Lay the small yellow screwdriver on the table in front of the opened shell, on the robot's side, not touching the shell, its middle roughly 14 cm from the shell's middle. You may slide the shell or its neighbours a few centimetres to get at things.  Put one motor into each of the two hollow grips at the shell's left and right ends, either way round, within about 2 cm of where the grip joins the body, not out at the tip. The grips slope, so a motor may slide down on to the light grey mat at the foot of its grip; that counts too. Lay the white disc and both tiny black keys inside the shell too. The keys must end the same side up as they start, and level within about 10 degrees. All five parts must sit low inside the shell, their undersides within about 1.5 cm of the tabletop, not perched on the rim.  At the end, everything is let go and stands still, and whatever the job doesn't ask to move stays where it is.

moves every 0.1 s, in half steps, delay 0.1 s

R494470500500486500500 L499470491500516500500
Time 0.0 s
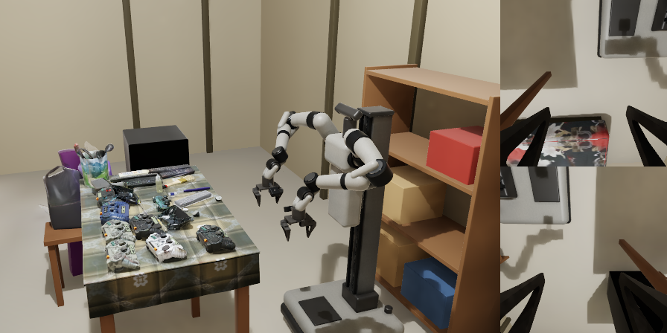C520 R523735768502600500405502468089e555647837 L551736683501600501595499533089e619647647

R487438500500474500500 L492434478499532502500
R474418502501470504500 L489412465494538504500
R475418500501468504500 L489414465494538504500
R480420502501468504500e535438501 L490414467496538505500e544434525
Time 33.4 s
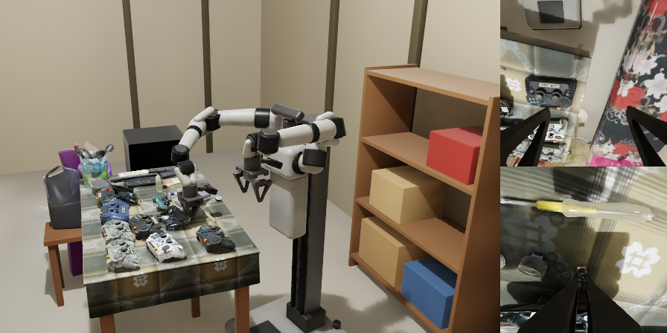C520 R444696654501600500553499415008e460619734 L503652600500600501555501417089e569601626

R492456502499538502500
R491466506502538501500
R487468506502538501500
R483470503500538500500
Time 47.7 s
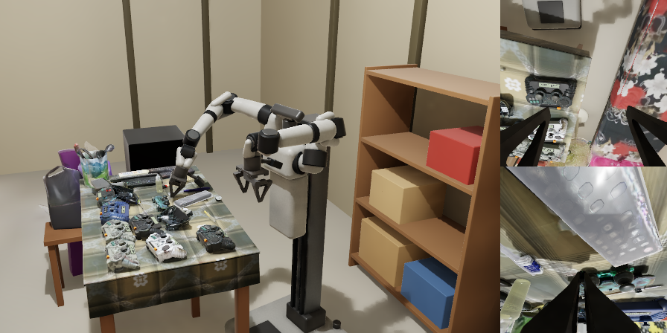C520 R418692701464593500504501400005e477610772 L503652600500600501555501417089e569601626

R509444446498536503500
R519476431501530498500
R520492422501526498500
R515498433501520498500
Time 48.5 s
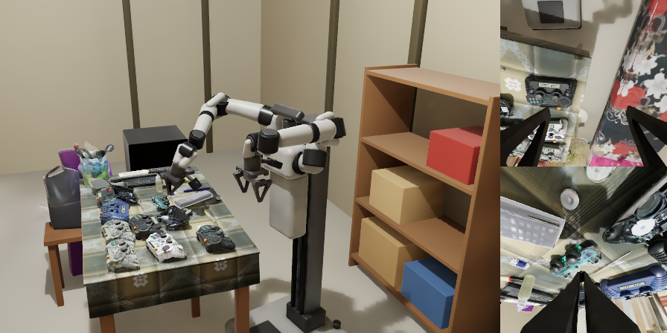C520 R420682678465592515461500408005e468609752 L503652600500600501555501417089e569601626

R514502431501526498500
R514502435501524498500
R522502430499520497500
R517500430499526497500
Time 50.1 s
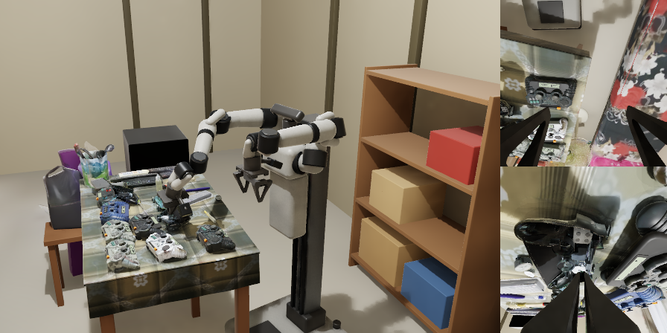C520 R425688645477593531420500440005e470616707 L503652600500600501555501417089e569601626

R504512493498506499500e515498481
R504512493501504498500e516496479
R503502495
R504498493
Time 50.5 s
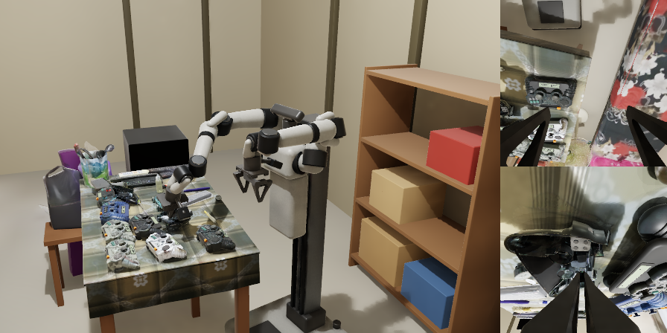C520 R425691645479593532417500445005e471616704 L503652600500600501555501417089e569601626

R504498498
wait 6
R500510500
R497520501
R496524502
R499522502
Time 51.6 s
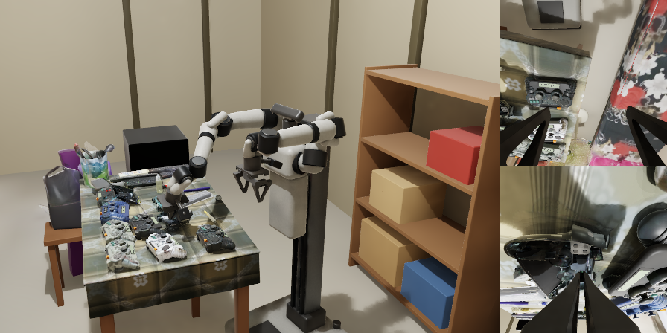C520 R426692645480593532417501444005e471617703 L503652600500600501555501417089e569601626

R498516499
R497514501
R497514501e507500493
R497514501e507498493
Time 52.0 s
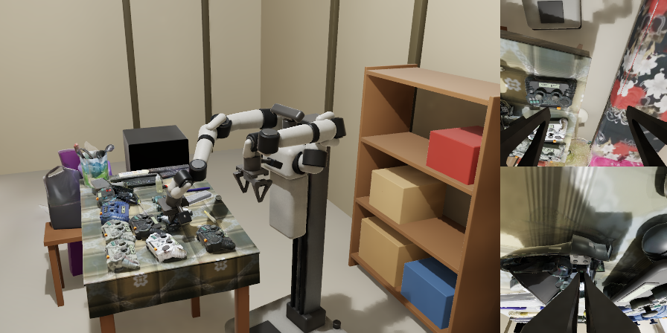C520 R426695644480593531418501443005e471619703 L503652600500600501555501417089e569601626

R499514502
R501510498
R500508500
R500506500
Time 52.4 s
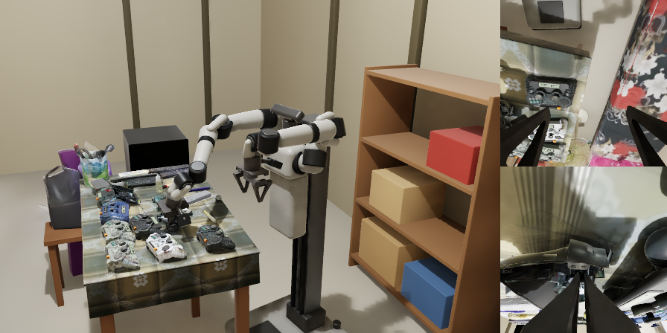C520 R425697644479593531417500444005e471619702 L503652600500600501555501417089e569601626

R499506502
R500504500
hold
R501504503
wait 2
R500502500500500500514
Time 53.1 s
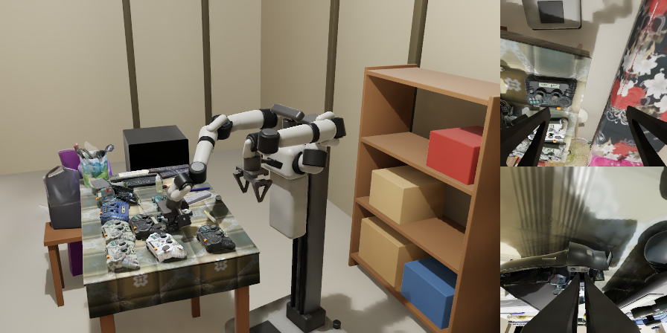C520 R426697644479593531417500444005e471619702 L503652600500600501555501417089e569601626

R500500500500500500505
hold
hold
hold
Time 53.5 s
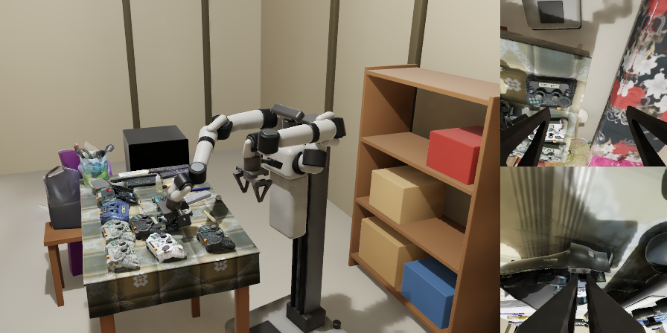C520 R426698644480593531417500444010e471619702 L503652600500600501555501417089e569601626

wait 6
R500478500
R499456502
R507426522487502494500
R513410542478502486500
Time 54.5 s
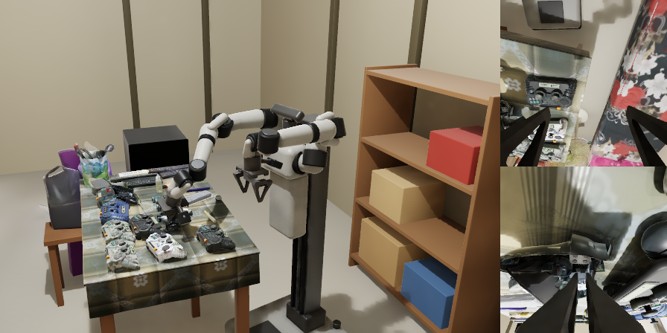C520 R427694645481593530417501444010e472616704 L503652599500600501555501417089e569601626

R506432561479502489500
R500466572483504493500
R515494575487502491500
R510498550492502495500
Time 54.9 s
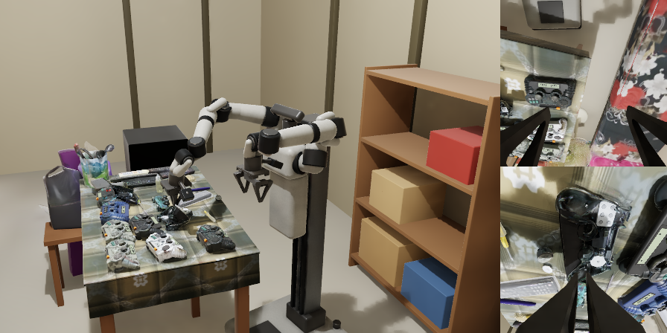C520 R430683656489598517417500444010e470606723 L503652599500600501555501417089e569601626

R507494548491502496500
R513494554487500494500
R516496559488500492500
R505496551491502496500
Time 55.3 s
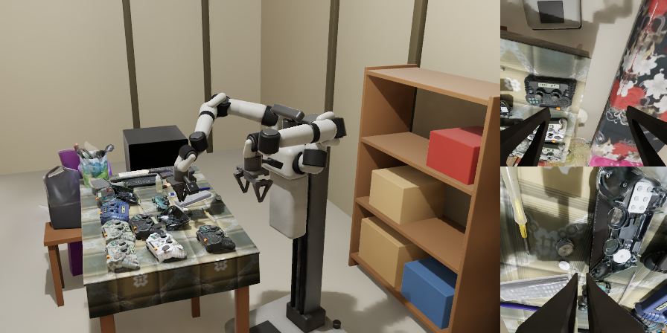C520 R433684667494599510417501444010e469604736 L503652599500600501555501417089e569601626

R504496527494500498500
R503506517495500497500
R507514512493498496500
R505518515493500496500
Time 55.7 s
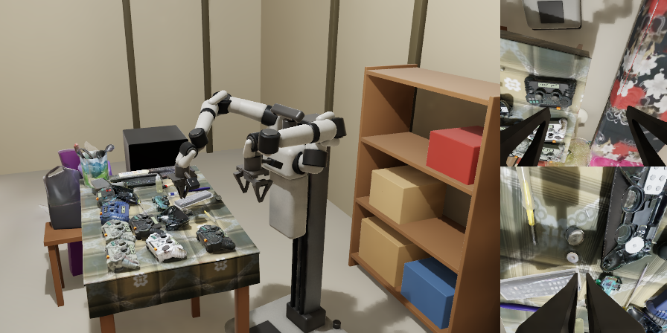C520 R434684672496600505417499444010e470604744 L503652599500600501555501417089e569601626

R502518516495500497500
R505512511496500495500
R506508506
R504508505497500498500
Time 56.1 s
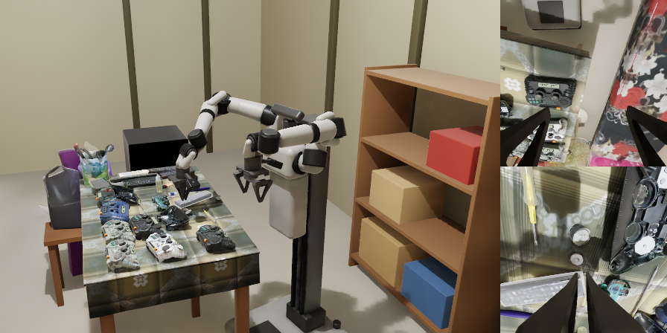C520 R434687675498600502417500445010e470605748 L503652599500600501555501417089e569601626

R506510506
R504510508497498498500
R503508507
R502504504
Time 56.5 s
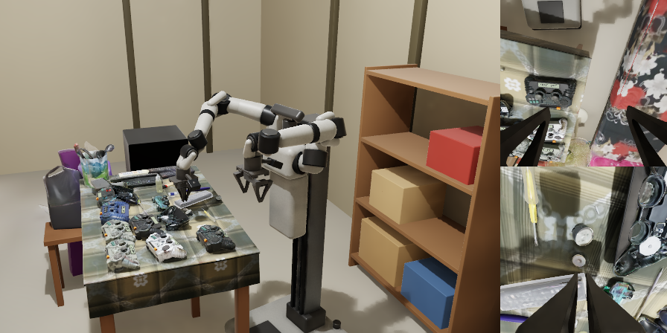C520 R435689676499600500417499445010e470606749 L503652599500600501555501417089e569601626

hold
hold
hold
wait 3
R501514503500500500528
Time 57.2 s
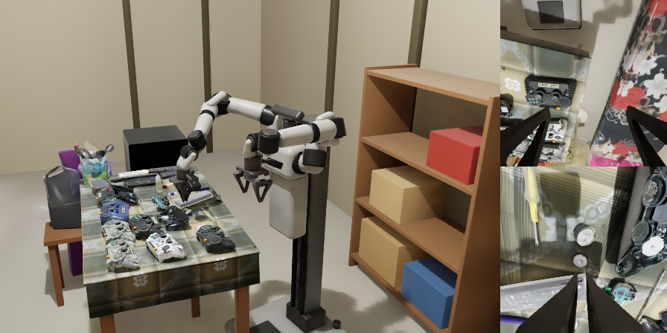C520 R435689676499600500417499444010e470606750 L503652599500600501555501417089e569601626

R501528506500500500528
R503526507501500498515
R502520504
R498516499
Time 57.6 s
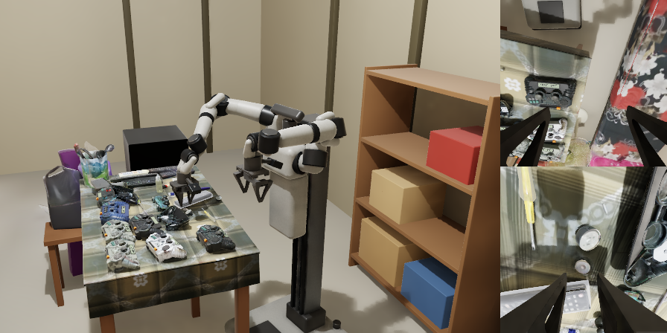C520 R435694677500600500417500444036e468607750 L503652599500600501555501417089e569601626

R500518500
R501514503
R500510500
R499508497
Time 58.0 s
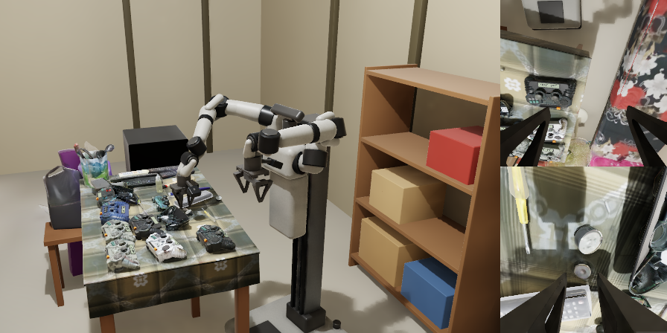C520 R435697678500600500417500445036e467609750 L503652599500600501555501417089e569601626

R499510497
R498510499
R497510501
R497510501
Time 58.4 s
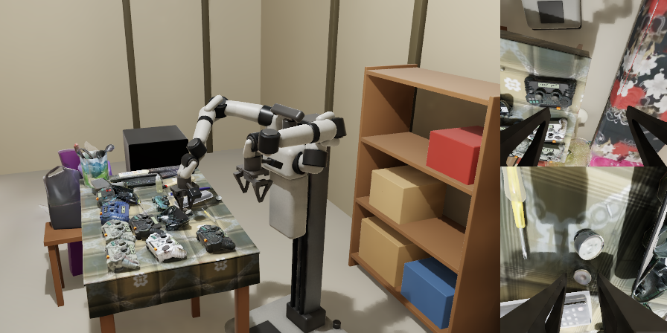C520 R436699677500600499417500445036e467610749 L503652599500600501555501417089e569601626

R498506499
hold
hold
hold
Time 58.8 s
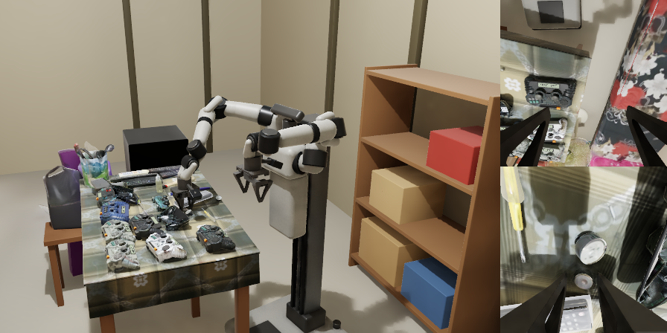C520 R436700677501600499417500444036e466610749 L503652599500600501555501417089e569601626

hold
R497498501
R496498502
R497498501
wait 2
R500498500500500500495
R500498500500500500495
R499498502500500500491
R499498502500500500491
R500500500500502500491
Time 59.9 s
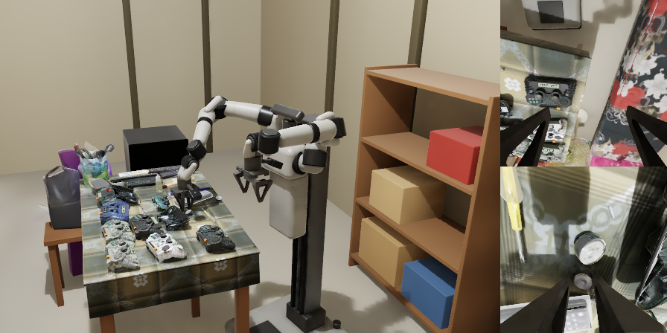C520 R436700677500600500417500444026e466610749 L503652599500600501555501417089e569601626

R500500500500502500491
R500498500500500500491
R500498500500500500491
R502498501500500500495
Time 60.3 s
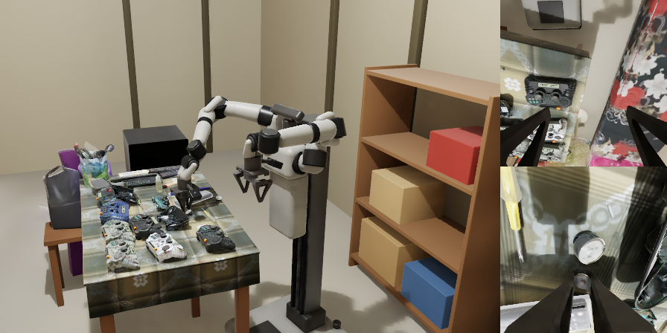C520 R436700677500600499417500444019e466610749 L503652599500600501555501417089e569601626

R502498501500500500495
R500500500500500500495
R503500499500500500505
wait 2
R500478500
R500456500
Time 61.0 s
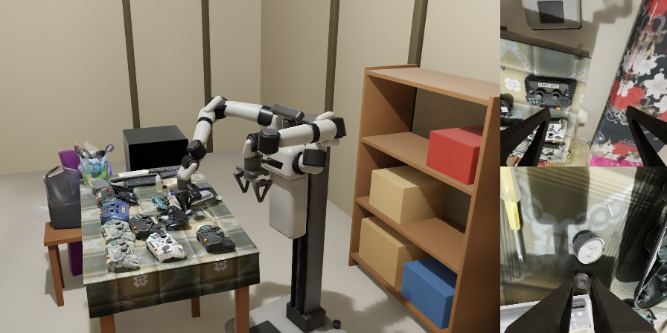C520 R435700677500600500417499444019e467610749 L503652599500600501555501417089e569601626

R496422488
R492402476
R482424447
R476462434
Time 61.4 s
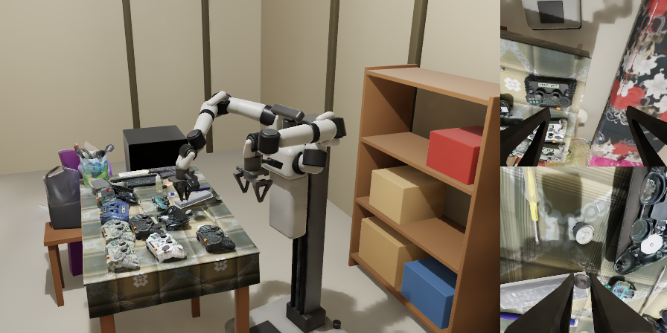C520 R433686675499600500416499445019e469606748 L503652599500600501555501417089e569601626

R484492430
R493502460
R491502456
R483500446
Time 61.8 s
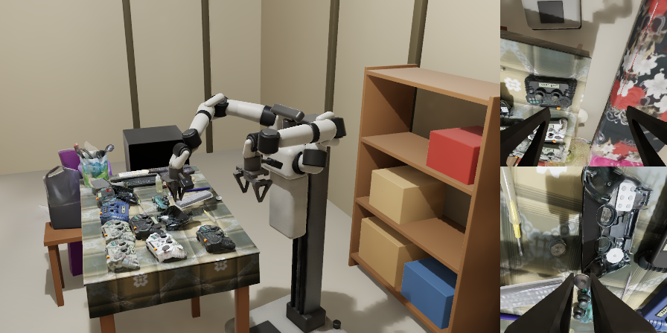C520 R430683664500600500417500445019e467607739 L503652599500600501555501417089e569601626

R482498440
R493504452
R497502472e490516479
R499508480e489516488
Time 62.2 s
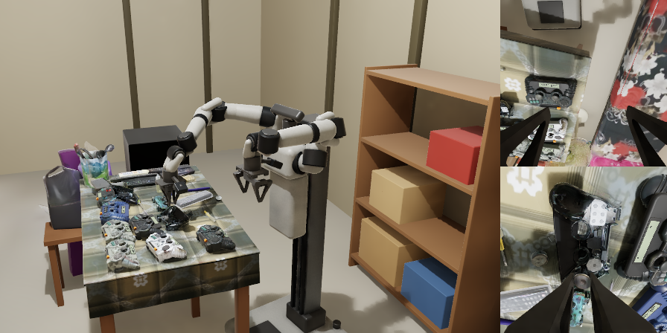C520 R426683656499600500416499446019e465609731 L503652599500600501555501417089e569601626

R498518484
R498520484
R497514486
R497508486
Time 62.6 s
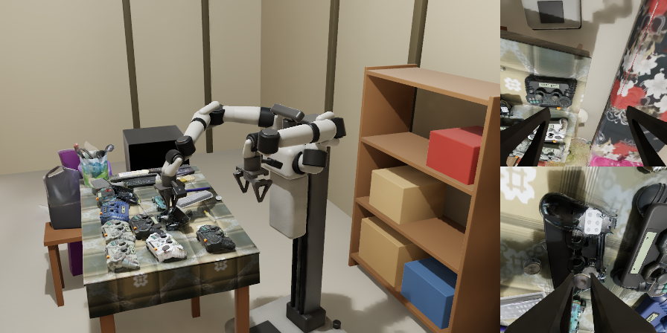C520 R425687652500600500417500445019e464613728 L503652599500600501555501417089e569601626

R497506486
R498504489
R498504489
R496504488
